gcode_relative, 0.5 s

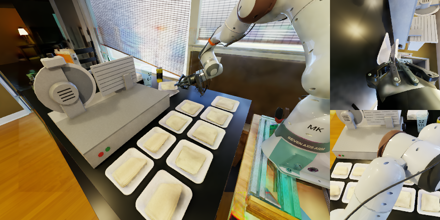R 658 -248 65, 74 57 -36, 28 22 93, 9. Camera 198 494 473, 50 -63 -59, -80 -60 -4

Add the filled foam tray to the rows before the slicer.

G91 G1 X-0.3 Y0.3 Z0.5 A0.3 B-0.2 C-0.1 S8.7
